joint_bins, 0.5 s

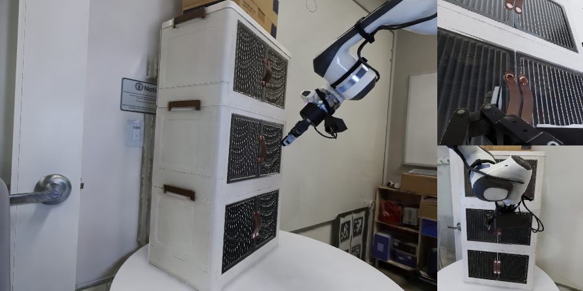R joints -38 17 26 -105 40 134 -85, 699 -73 437, 44 46 -77, -71 70 1, 88. Camera 154 571 440, 82 -57 -2, -57 -82 6

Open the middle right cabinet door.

130 140 129 139 121 121 120 255
